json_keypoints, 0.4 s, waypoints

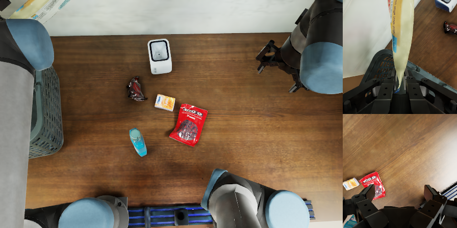R 332 -246 340, 1 -1 -100, -64 -77 0, 85. L 448 427 421, 49 1 -87, -68 -62 -39, 12. Camera 19 57 894, 37 -4 -93, -4 -100 2
{"right": {"points": [331.1, -245.6, 460.0, 365.8, -205.9, 340.1, 298.5, -286.5, 339.9]}, "left": {"points": [389.0, 424.9, 525.5, 437.0, 416.7, 414.7, 458.5, 436.4, 427.1]}}

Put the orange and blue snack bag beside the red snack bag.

{"right": {"points": [331.0, -245.6, 460.0, 365.8, -205.9, 340.1, 298.5, -286.4, 339.9]}, "left": {"points": [494.5, 293.5, 441.2, 550.5, 265.8, 338.3, 567.3, 266.5, 349.1]}}
